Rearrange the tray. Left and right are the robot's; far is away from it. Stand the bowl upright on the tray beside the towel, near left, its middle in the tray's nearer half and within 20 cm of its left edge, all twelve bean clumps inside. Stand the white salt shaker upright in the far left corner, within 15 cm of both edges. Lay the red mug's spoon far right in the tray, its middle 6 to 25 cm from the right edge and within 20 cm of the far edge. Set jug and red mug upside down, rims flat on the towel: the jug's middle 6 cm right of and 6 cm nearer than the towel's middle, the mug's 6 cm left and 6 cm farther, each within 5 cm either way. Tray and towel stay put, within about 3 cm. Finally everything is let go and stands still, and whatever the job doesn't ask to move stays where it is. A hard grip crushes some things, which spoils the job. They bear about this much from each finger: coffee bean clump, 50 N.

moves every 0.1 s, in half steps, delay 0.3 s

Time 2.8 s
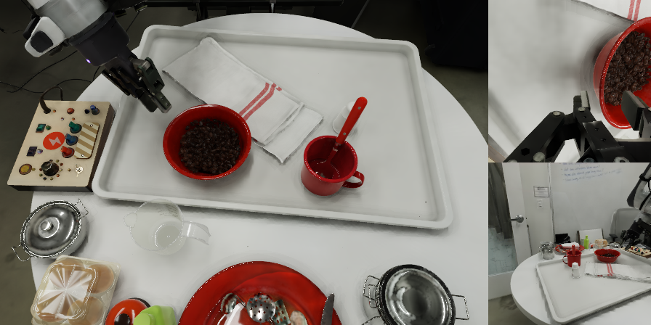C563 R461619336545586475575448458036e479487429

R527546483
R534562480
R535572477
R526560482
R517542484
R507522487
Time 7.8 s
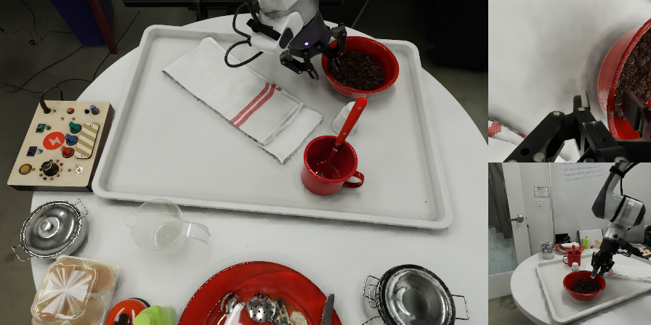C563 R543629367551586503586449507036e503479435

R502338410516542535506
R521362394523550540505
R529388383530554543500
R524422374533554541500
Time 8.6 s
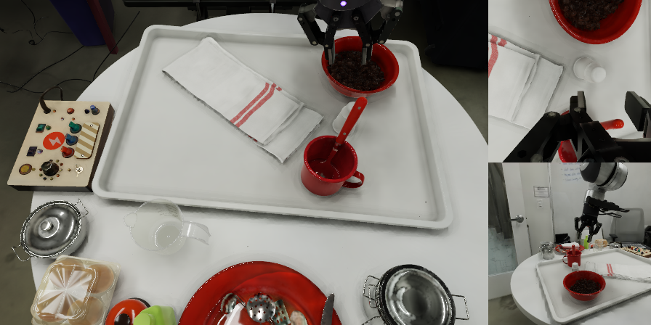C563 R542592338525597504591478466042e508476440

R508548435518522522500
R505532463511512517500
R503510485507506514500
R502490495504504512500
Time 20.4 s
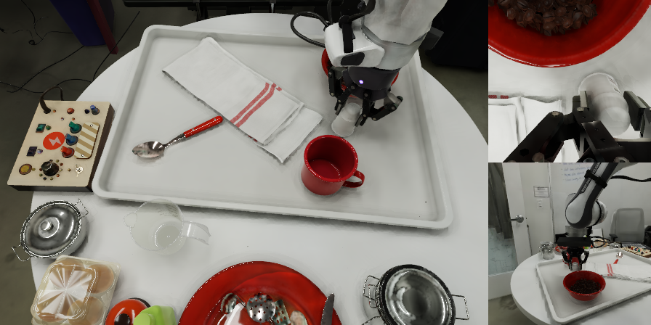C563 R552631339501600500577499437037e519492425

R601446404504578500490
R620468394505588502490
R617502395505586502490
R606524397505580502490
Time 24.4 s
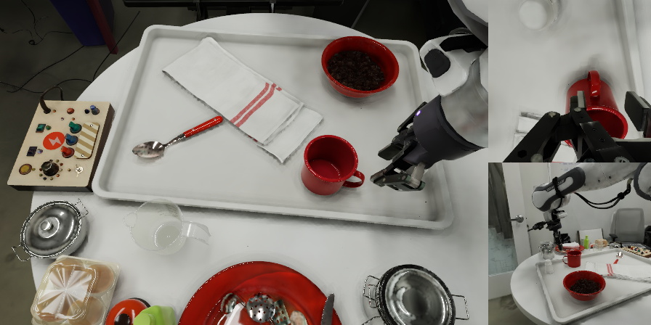C563 R553613303481598509458500409042e527539410

Re506476503
R493530504e508464507
R489562508e511462508
R485584510e511466508
R484592513
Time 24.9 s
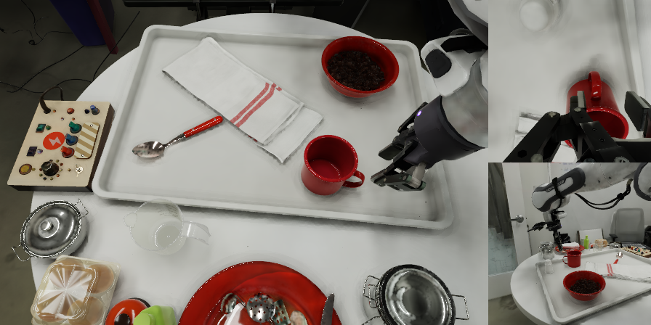C563 R553614303481598509458500409042e527539410

R490568512
R496544509
R503520505
R506508503
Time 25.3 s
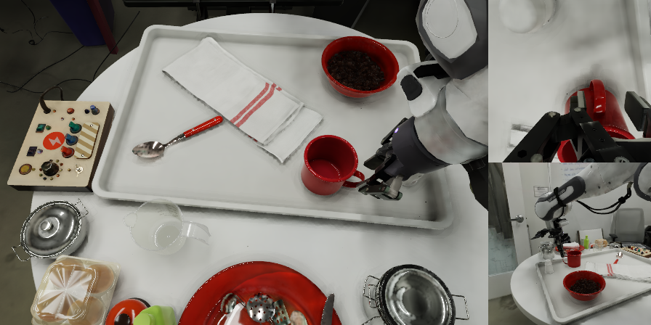C563 R550627304480598510457501410042e527539410

R506502503
R506502503
R505502502
R504502503
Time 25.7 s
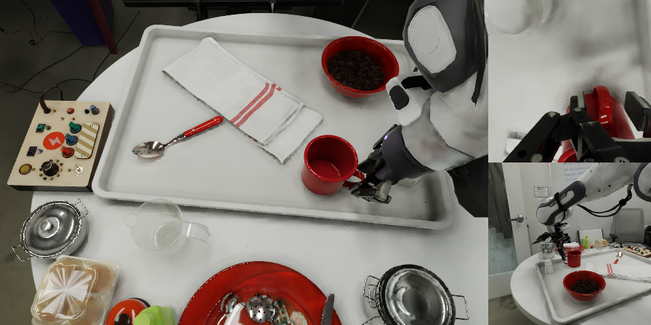C563 R550629304480598510457501410042e527540410

R501502506499498498460e507472505
R498504513502498499460
R493508517504498500460
R491510516505500502470
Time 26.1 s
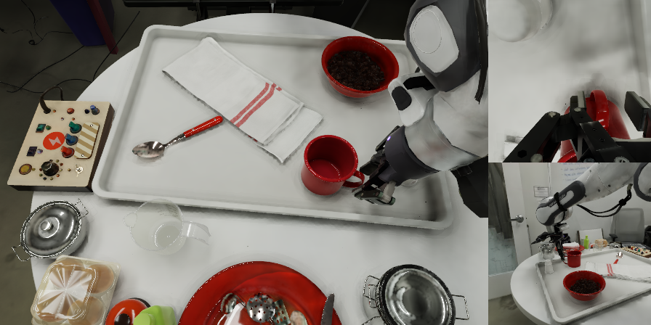C563 R551629303481598507458499409040e528539410

R492512511504500500478
R496510505503500501487
R497482504502498499487
R498452501500500500487
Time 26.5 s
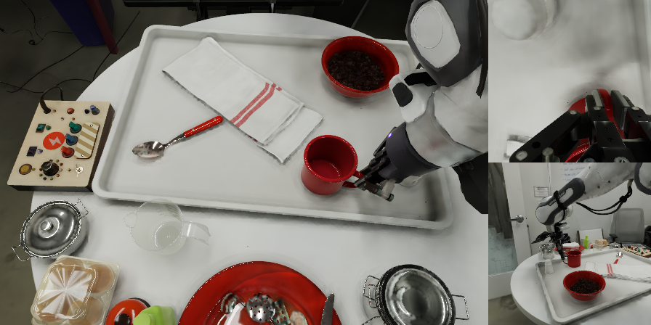C563 R551628304481598508458500409013e528536411

R488422502497498495490
R479396502494498489490
R459396508491496478490
R440408516490494469490
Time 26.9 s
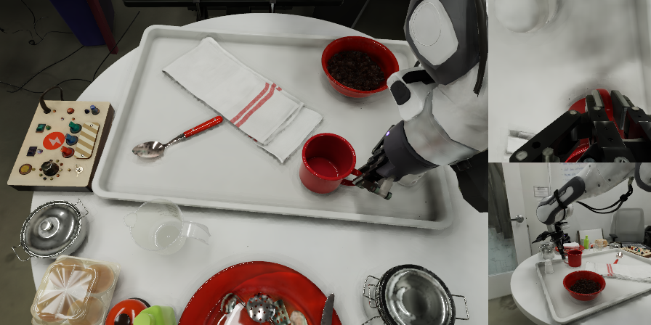C563 R550626304481598508459500409013e528530411

R416418529486492456490
R401422539483490446490
R394424556479486434490
R396420573477484426490
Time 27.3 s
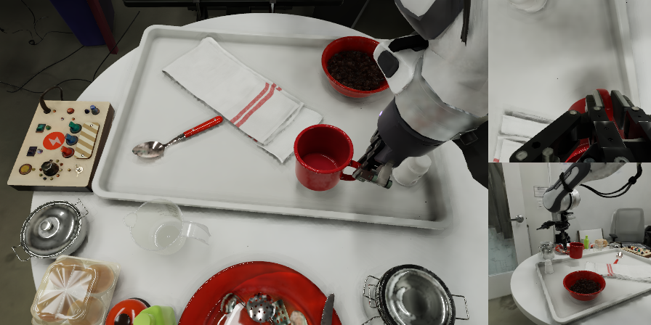C563 R542613302494600501461498408013e522513415

R410424586474484421490
R422428591471482420490
R439446598472484422490
R453462599472484422490
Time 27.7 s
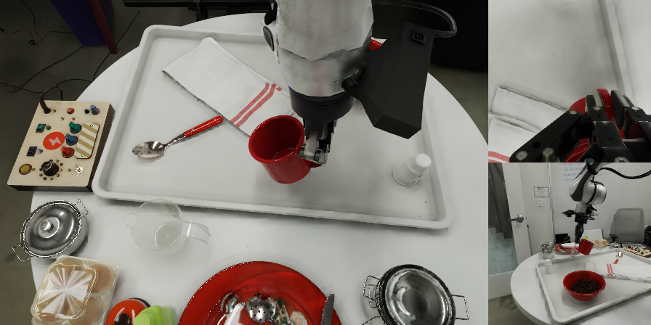C563 R525604309531595491467502406013e505493422

R472480610474482421490
R485490612475482418490
R498504612478484419490
R506516610479484421490
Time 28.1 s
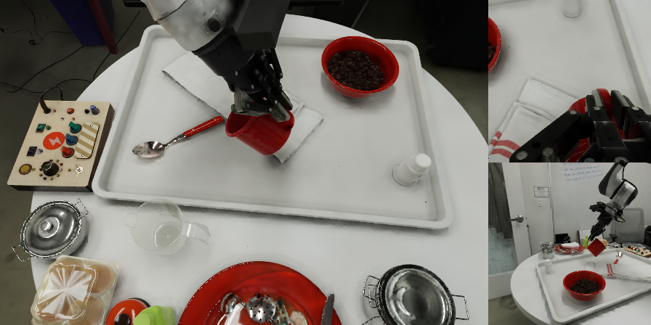C563 R514601326567572484474502403013e487484430

R510530567484488440490
R510538528489492458490
R511528490491496475490
R512514471494496485490
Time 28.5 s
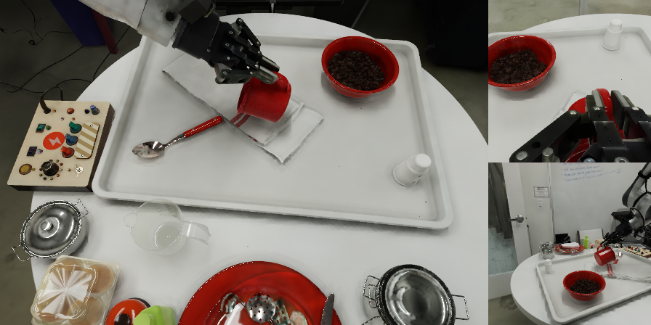C563 R513606348590542484482502402013e475486432

R505506463495496491490
R503504462497496495490
R499504464497496495490
R496504463497496495490
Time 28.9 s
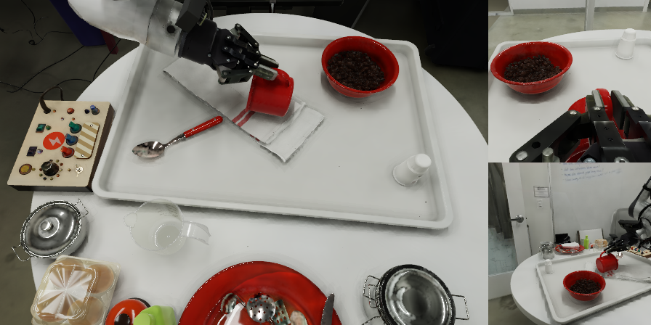C563 R514610351593534484483501402013e470490430

R495504464497498495490
R495504464497498495490
R493504465
R490502469
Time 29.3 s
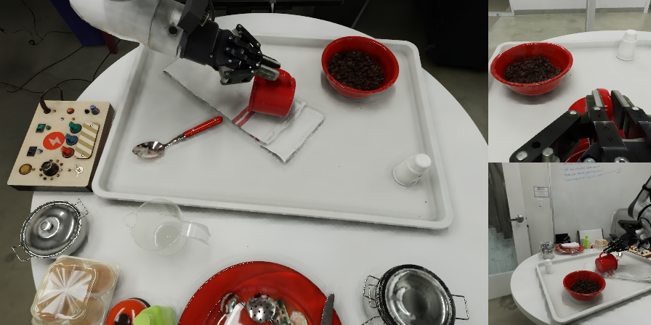C563 R515610351593533484483501401013e469491429

R489502474
R487502480
R487502489
R490502494
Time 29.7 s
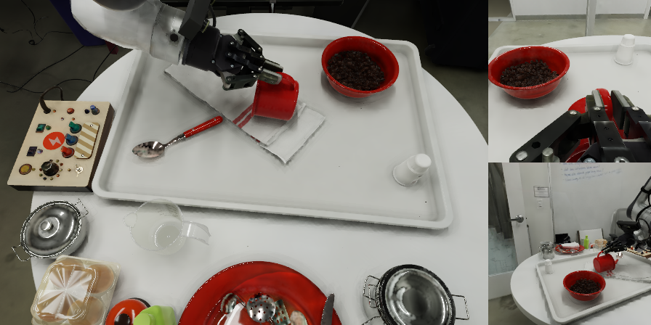C563 R516610348594530485484500401013e468493428

R493502499
R495502503
R496502505
R497502504
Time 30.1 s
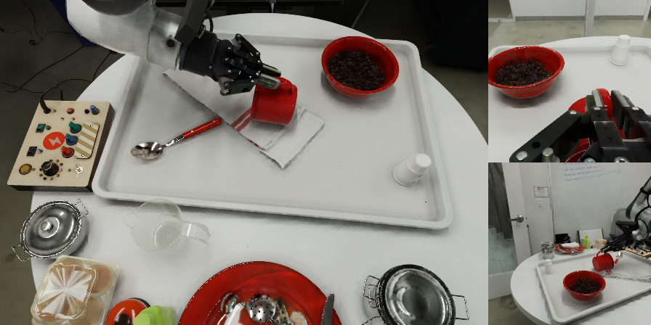C563 R515610346594530485484500401013e468495427

R497502504
R497502504
R497502504
R497502504
R497502504
R497502504
R497502504
R497500504501500502514
R497500504501500502514
R500502504503500519514
R509494504507498530507
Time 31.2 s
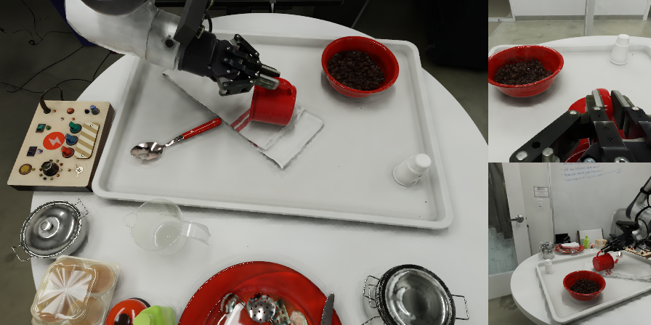C563 R514611346594530485484500401013e468495427

R521486505509498552500
R526484507511498573500
R526484511514498586500
R525484521515498592500
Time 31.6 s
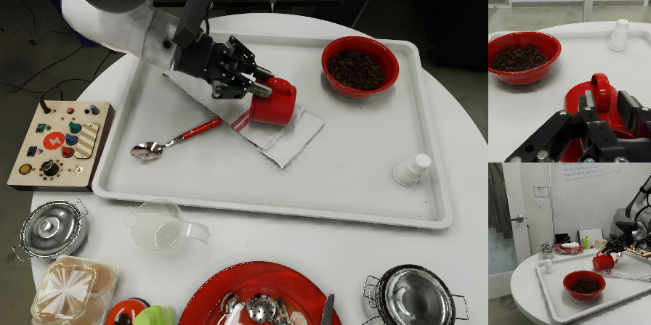C563 R512614345589542485483501401027e472491428

R523484526515498589500
R519484528514498586500
R515484528513500581500
R512484527514502578500
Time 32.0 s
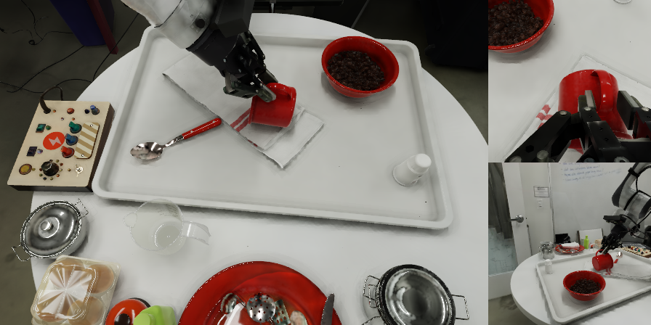C563 R513614343559580490484500401027e487482433

R510486528514502578500
R507488526514502578500
R506492524514504578500
R504492520517504579500
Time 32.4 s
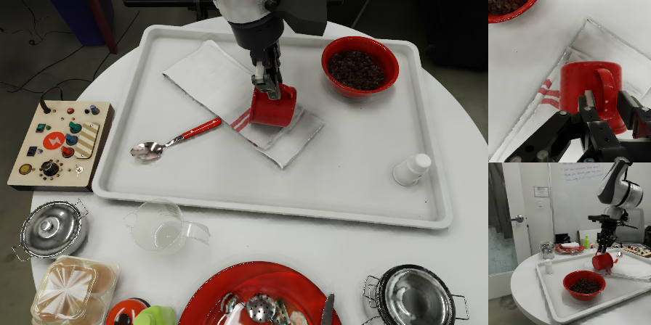C563 R514613343517598497486499401027e502477437

R499496514520506585500
R494502506520506589500
R495506498517506584500
R494508494516506577500
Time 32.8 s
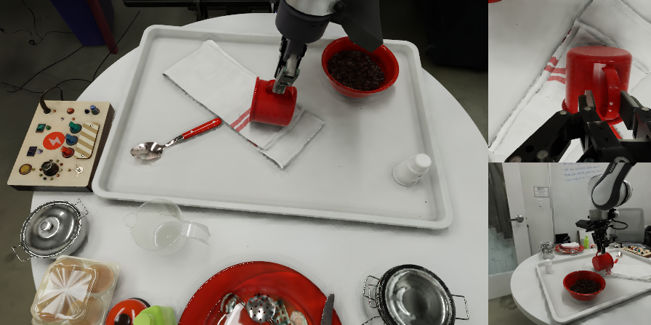C563 R515612347476597501486498401027e515479438

R494506492514506561500
R492502493513506545500
R491496496510506528500
R491490500508504516500
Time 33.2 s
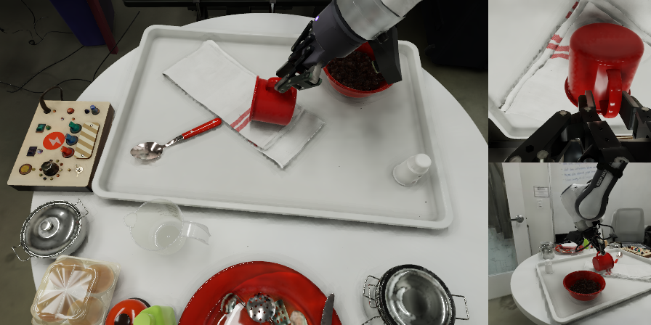C563 R516614347441581506486498401027e528487435

R494484506507504510500
R495484512508504507500
R497486515508504507500
R501490515507504505500
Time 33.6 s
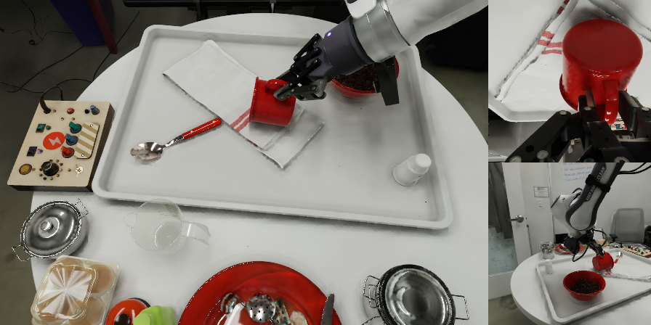C563 R515615344434575507486497401027e533493432

R502496512506502503500
R503500510
R501502506
R500502504
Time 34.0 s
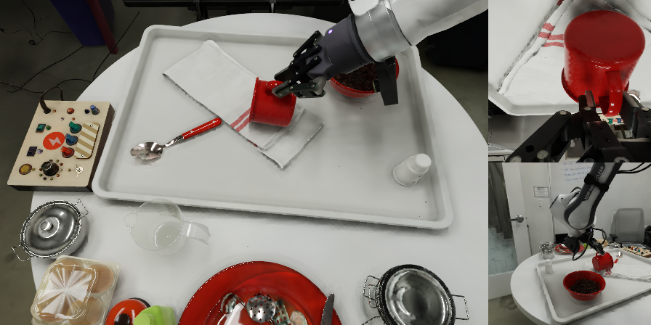C563 R514613346432572509485499401027e534493432

hold
hold
hold
hold
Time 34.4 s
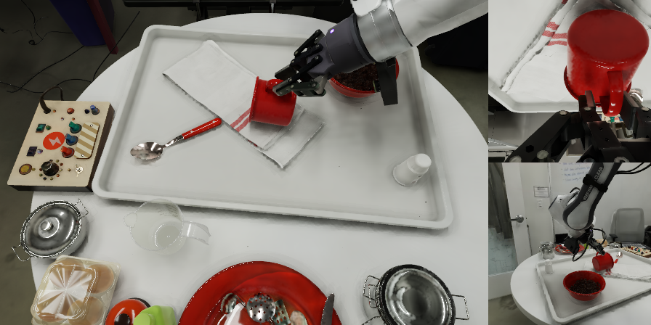C563 R514613346431572511485500401027e534493432

hold
R500500500499500498473
R500500500499500498473
R500500500499500498476
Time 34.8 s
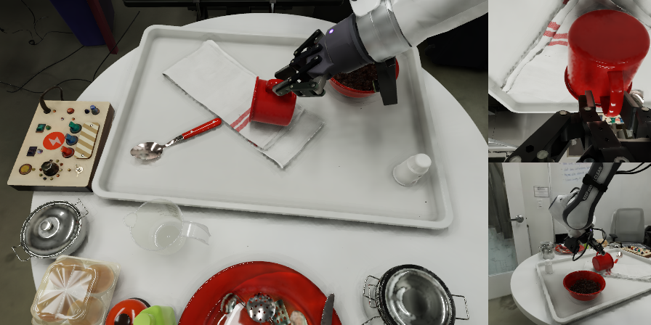C563 R514613346432572511484500401027e534493432

R500498500499500498485
R498472501498500492487
R496444500497500486487
R488438502493500461487
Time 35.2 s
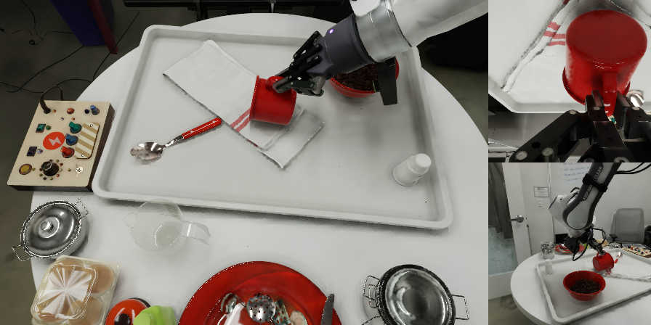C563 R514613346432572511484500401013e534493432

R480440509489500436490
R468454517486500417490
R459464526484500409490
R463478533483500407490
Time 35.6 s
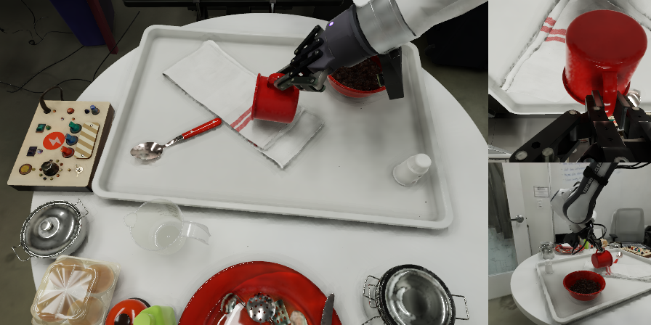C563 R515608344442581510484500401013e528488434

R472488537482498410490
R480500535482498415490
R483506532480498420490
R482516525482500423490
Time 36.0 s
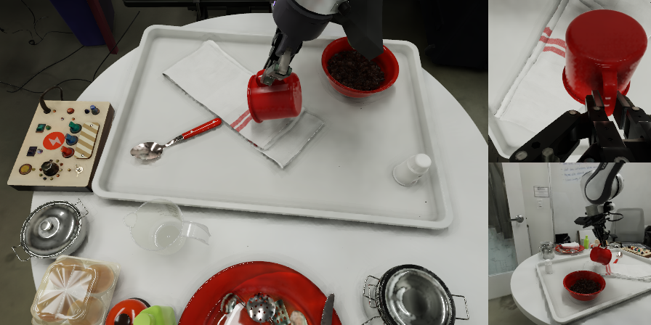C563 R508606344486599505483502401013e512477439

R479522520480500424490
R475532518482502423490
R473542517485500420490
R473558514487500419490
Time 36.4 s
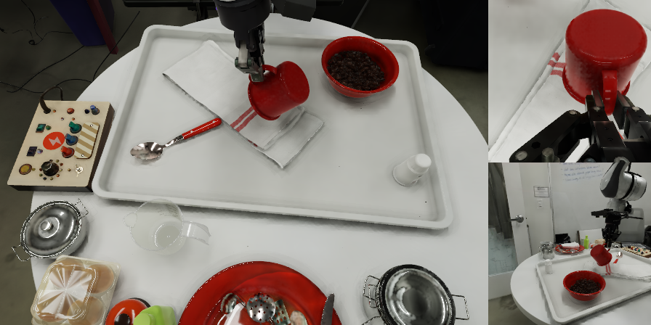C563 R505608346530595497484502401013e499475441

R473568505487500419490
R481576494490500438490
R490582489495500457490
R502568487499500476490
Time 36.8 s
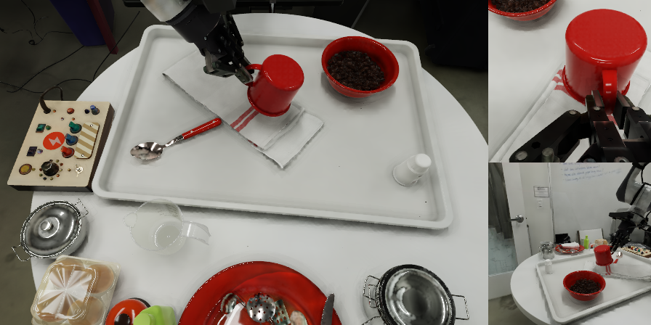C563 R500614350566574489485500401013e487480435

R514548488502500487490
R515522490503500494490
R511506494504500495490
R504498500
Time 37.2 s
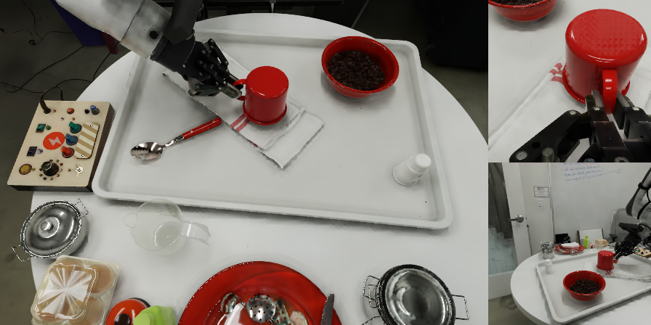C563 R498625350578561486484498401013e477490427

R502498504505502497490
R501500506505502497529
R502500508507502496529
R502500508505502497529
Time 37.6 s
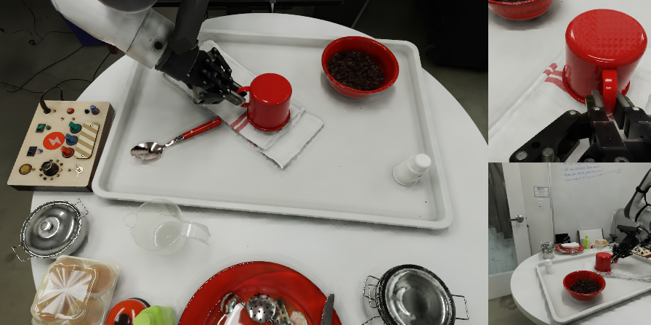C563 R499626348578561486485497401013e477492425

R499502507506502499521
R473486510504502500513
R450470513
R416456479503518501500
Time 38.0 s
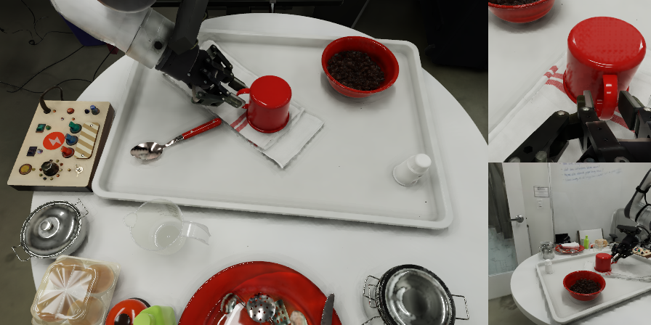C563 R499625348579560487484498401038e476492425

R391444444503536501500
R390452400502556504540
R403466368501570502540
R414484351503580505539
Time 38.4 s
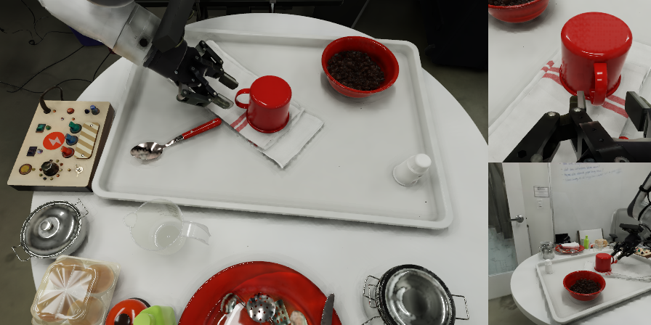C563 R490622345578560481476500403042e474492427

R424500343504582507531
R426510338506582506522
R425518336506584506514
R432524350507574505505
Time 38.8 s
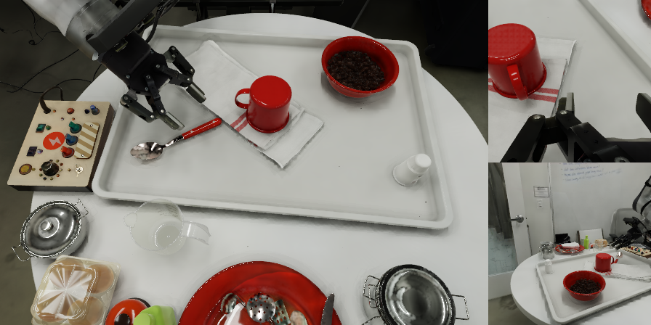C563 R474616325565558452441500420070e473492427

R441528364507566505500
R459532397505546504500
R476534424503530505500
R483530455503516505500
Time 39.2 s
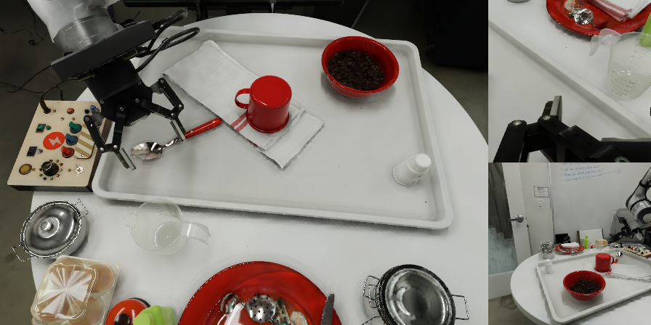C563 R465615303542560432414502448084e475497422

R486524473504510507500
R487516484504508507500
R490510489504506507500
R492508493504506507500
